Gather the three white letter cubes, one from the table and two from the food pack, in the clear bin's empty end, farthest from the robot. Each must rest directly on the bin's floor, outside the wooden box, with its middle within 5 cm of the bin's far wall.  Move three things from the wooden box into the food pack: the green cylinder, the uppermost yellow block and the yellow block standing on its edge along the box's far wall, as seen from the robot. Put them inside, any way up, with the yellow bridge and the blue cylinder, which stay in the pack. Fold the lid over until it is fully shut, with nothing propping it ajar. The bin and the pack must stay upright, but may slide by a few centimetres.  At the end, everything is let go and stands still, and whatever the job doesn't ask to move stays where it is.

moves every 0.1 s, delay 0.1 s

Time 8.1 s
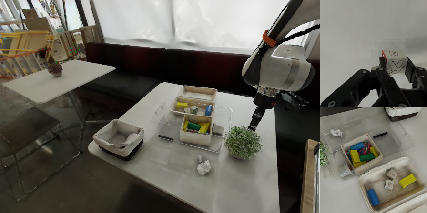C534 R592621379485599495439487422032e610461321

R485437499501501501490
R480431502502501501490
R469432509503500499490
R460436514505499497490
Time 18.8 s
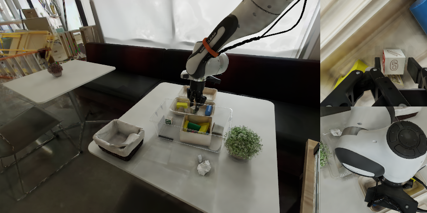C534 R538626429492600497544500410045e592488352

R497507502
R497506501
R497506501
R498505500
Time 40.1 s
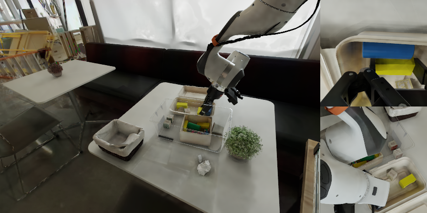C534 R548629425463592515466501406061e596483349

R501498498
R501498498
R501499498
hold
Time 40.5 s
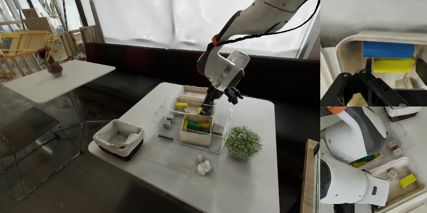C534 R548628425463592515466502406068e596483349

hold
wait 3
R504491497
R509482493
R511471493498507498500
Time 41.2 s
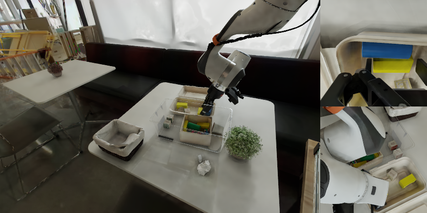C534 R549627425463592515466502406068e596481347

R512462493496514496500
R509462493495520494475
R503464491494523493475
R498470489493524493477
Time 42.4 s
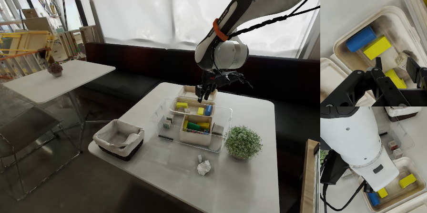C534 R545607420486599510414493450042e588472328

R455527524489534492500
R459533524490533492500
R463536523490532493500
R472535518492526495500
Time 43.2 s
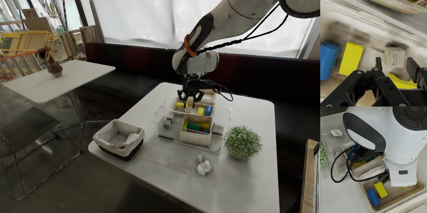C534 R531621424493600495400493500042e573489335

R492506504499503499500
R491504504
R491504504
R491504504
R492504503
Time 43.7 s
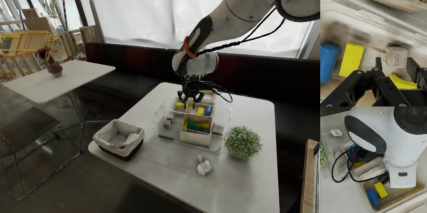C534 R531622424493600495400493502042e572490336

R493504504
R495504503
R498503502
R500502501
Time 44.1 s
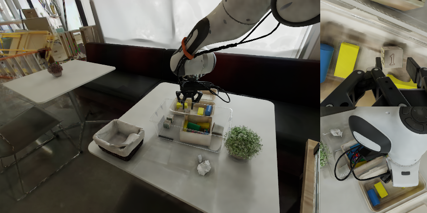C534 R529623425494600494400494504042e571492336

hold
R501498500
R501497500
R501498500
R502498499
R501498499
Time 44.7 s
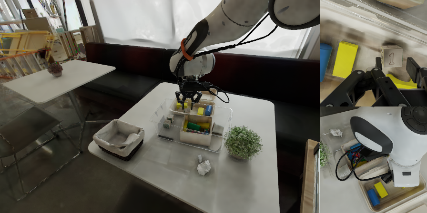C534 R528623425494600494400494504042e571493337

R501499499
R501499498
R500499498
R500502499
R499505500
R498509501
R497512501
R497513501
R496513502
R495512503
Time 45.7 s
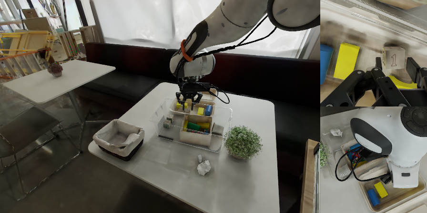C534 R529625425495600494400495504042e570494337

R495511504
R496509503
R496507503
R496506503
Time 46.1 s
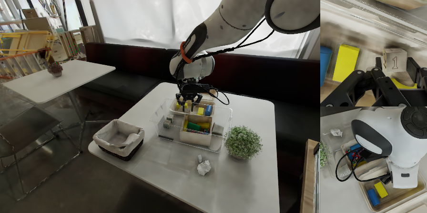C534 R529626425495600493400495505042e570495337

R497506502
R497506502
R498505502
R499505503502499501460
R499504503502499501460
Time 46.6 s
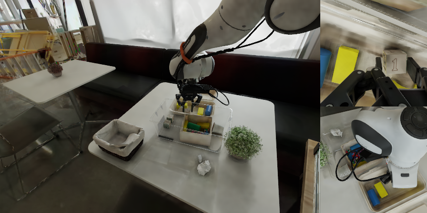C534 R529627424495600493400495504042e570495337

R499504503502499501460
R499504503502499501470
R499504503502499501471
R499504503502499501471
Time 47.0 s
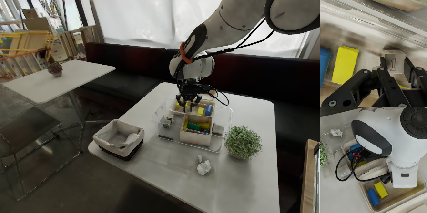C534 R529627424495600493400495504030e570495337

R499504502501499501471
R500504502
R500504502
R500504502
R500504502
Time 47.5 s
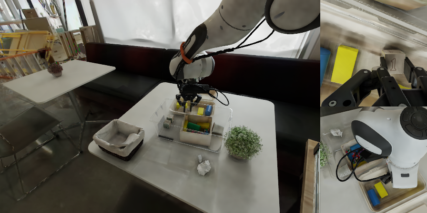C534 R528627425494600493400495504030e570494338

R500504502
R500504502
R500504502
R500504502
R500504502
R500504502
R500504502
R500504502
R500504502
R500504502
R500504502
R500504502
R500504502
R502493500
R504482499
R505461500
R508441500
R511421499
R515410494
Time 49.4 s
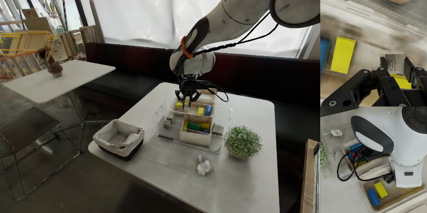C534 R527619428492600496400492504030e572491337

R510413484498490498490
R506422477499479499490
R494446465499470500490
R486467457499465500490
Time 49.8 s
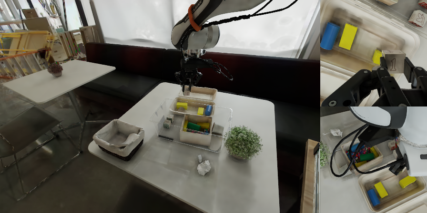C534 R526595429490599497401490491030e579481332

R474492449498463501490
R465508445498462501490
R459521444499461500490
R456528445499462501490
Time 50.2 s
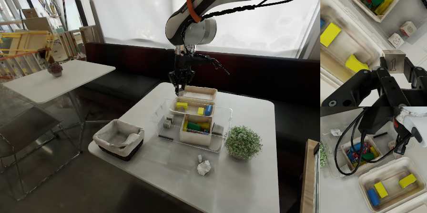C534 R515591416488599492411485457030e581477329

R457537450500462501490
R458545454501462501490
R465550463501464501490
R470553471500465502490
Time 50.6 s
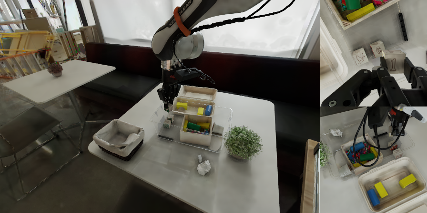C534 R500602398489598485435481427030e576481328

R480552484500472501490
R488549494500479501490
R494540500500487500490
R497532502500493500490
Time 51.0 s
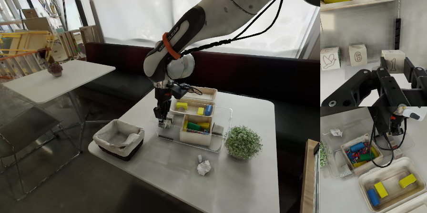C534 R494617390492598482457480412030e570488330

R497522502501497500490
R497514502
R498507501
R501502500
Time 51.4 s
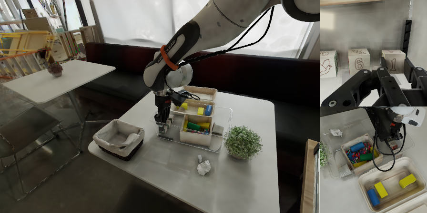C534 R493625390493598482461480410030e568493332

hold
hold
hold
hold
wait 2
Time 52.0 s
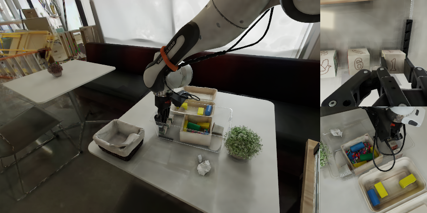C534 R493625390492598482461481410030e568493332

hold
R501500500500500500514
R501500500500500500508
R501500500500500500508
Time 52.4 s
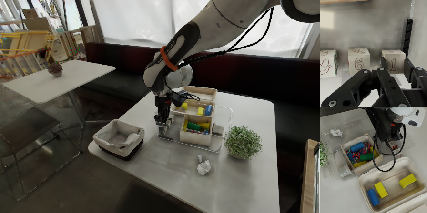C534 R493625390492598482461480410035e568493332

hold
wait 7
R503490500
R506480500
R507462502500500500506
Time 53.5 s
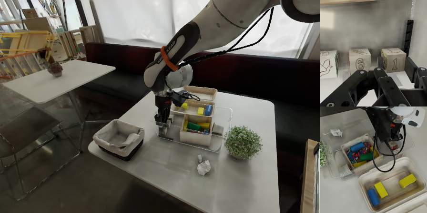C534 R493625390492598482461480410037e568492332

R509447502500500499506
R517434500502501497505
R527427497505502494500
R544443492512506490500
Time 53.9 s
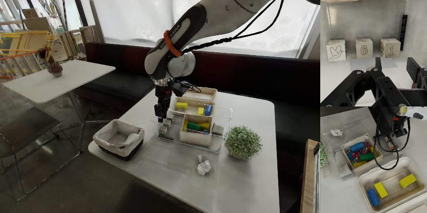C534 R494612394490598485461482410044e572486330

R558461486517509487500
R565492483521511484500
R565514483524513484500
R558528485523512486500
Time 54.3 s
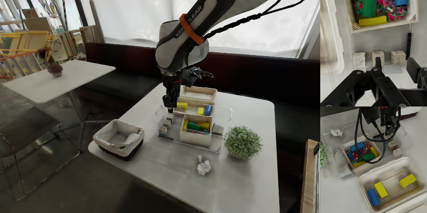C534 R508601393502600501453502412044e579475320

R552532488521511487500
R541529492517509490500
R532526498515507492500
R520522504511505495500
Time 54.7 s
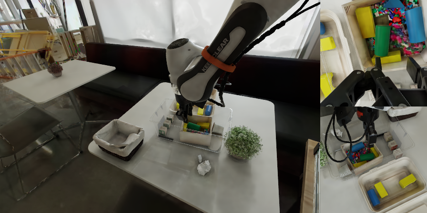C534 R524611388516597518446524419044e579472313

R512520507508503497500
R507515508506502498500
R504510508505501498500
R501504508505500499500
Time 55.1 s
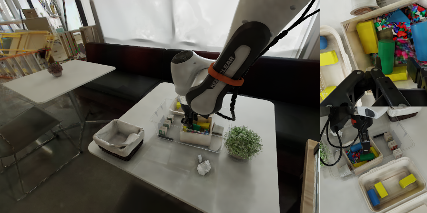C534 R530618387519596522445529422044e576474312

R498501507504500499500
R497499507504500499500
R496498506504500499500
R496498506504500499500
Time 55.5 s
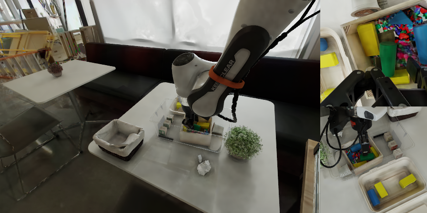C534 R530619387519595523445530422044e575475312

R496498506504501499500
R497499505503501499500
R497500505
R497500504
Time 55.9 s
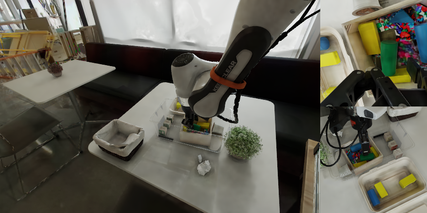C534 R530618388520595525445532423044e575475311

R498500504
R499500502
hold
hold
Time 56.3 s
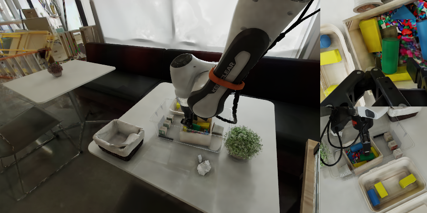C534 R529618389520594526444533424044e574476311

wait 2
R500503501
R500506503
R500511505
R500515506
R501516507
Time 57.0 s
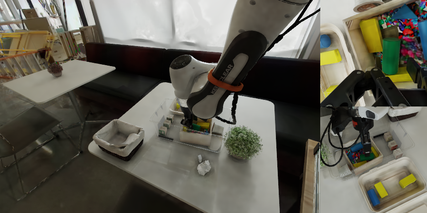C534 R530620390521594527445534424044e573477311

R500516506
R500515503
R499513501498499502500
R498511499498499503500
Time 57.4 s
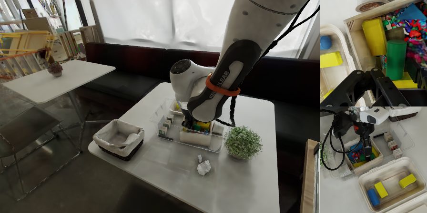C534 R531623392522593528446536424044e571479312

R497509499498499503500
R498507498498500503500
R499505497498500502500
R499504496497500502500
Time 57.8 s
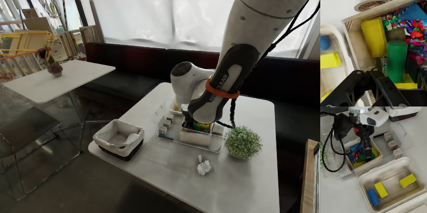C534 R531625392522593528446536424044e570480313

R499504496497500503500
R499504496497500503500
R499503496497500503500
R498503496498500502500
R498503496498500502500
R499503496498500502500
R500502497
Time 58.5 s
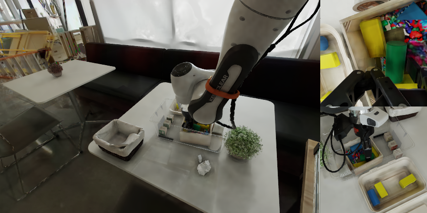C534 R531625392521594528445535424044e570480313

R501501498
R501500498
R501500498
R501500498
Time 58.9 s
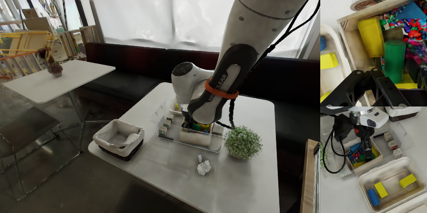C534 R531626392520594527445534424044e570480314

R501500498
R501500498
R501500498
R501500498
R501500498
R501500498499500500460
R501500498499500500460
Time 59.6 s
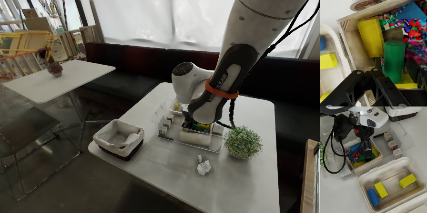C534 R531626391520594527445533423042e570480314

R501499499500500500460
R501499501500500500469
R501498502500500500473
R500498502500500500473
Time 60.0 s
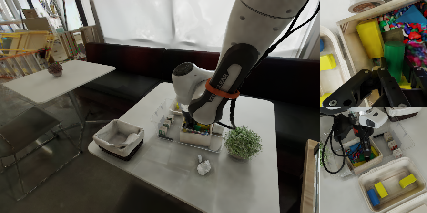C534 R531626391520595526445533423028e570480314

R500498502500500500473
R500499502
R500499501
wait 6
R499490496
R499480492
R498463492500503500490
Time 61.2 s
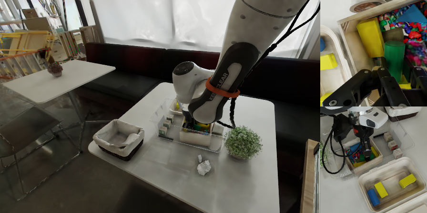C534 R531625391519595526445532423028e572479314

R498448492500505499490
R499435506499510499490
R501428519499514499490
R502429536499516500490
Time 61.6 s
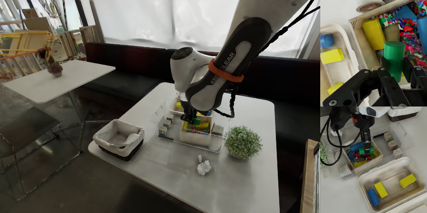C534 R529612390519595523441530425028e578473312

R503433548499517500490
R503442556499518500490
R502449560498518499490
R501469563498520499490
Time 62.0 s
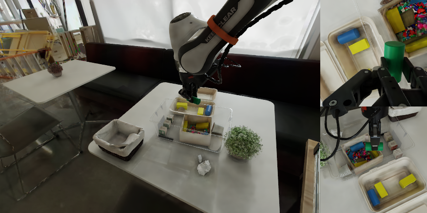C534 R531591404520596518429527435028e586468315

R500486565498522500490
R498522562498524499490
R495551558497525498490
R494575544498523498490
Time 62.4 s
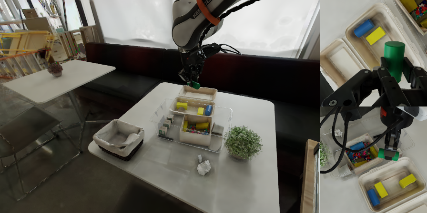C534 R534584421518598509415520452028e584473322

R495587532498521497490
R495585520499519497490
R493577515501516499490
R493564512502513499490
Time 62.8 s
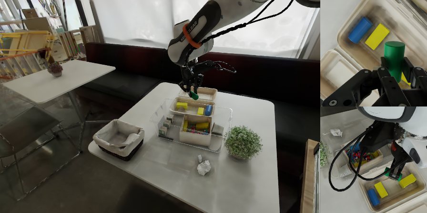C534 R536606428519598501407518469028e574486333

R494555510502511500490
R495543508502508499490
R496536507503505499490
R495528506503504499490
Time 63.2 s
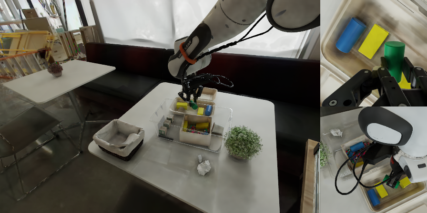C534 R537620429518598499404518477028e570494337

R494523505503503499490
R495517503502503499490
R496514502502502499490
R496512502502502499490
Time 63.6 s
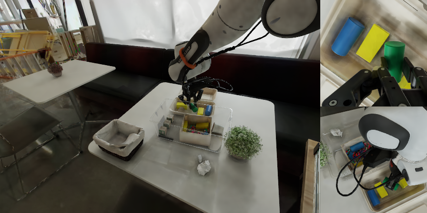C534 R537624429519598499404518478028e569496338

R496511502502502499490
R496511502502502499490
R496511502502502499490
R496511502502502499490
R496511502502502499490
R497511502
R497508502
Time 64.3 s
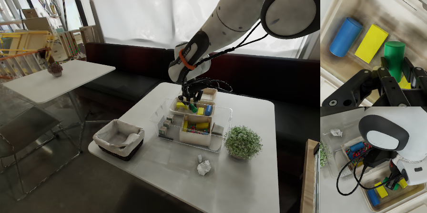C534 R537625429518598500404518479028e569497338

R498504503
R498501502
hold
hold
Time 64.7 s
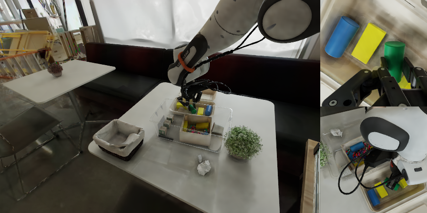C534 R536627430519598500404518480028e568498339

hold
hold
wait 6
R502500500500500499514
R502500500500500499510
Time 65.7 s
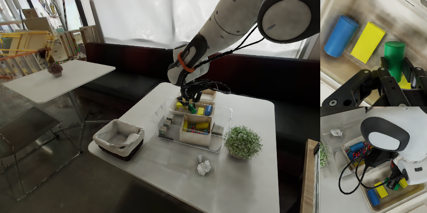C534 R536627430519598501404519480028e568499339

R502500500500500499510
hold
R500497501
R499495501
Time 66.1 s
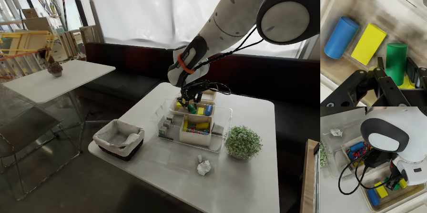C534 R536628430520598500404519480038e567499339

R500496500
R500497499
R501498498
R501498498
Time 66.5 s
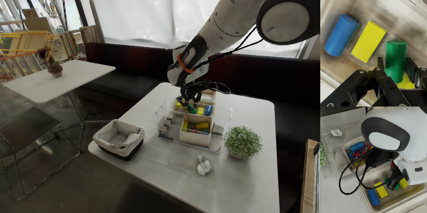C534 R536627430520598501404519480038e567499338

R501498498
R500488497
R499478495
R495459495499500501533
R492444495499500501533
R489429495499500501531
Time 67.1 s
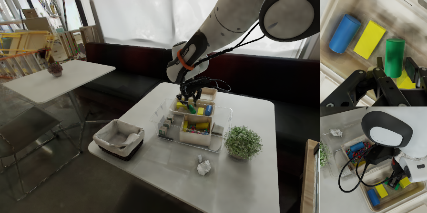C534 R535622430520598501404520480044e568496337

R488421495499500501521
R487426487499498503512
R487434480499496504500
R486462460499494506500
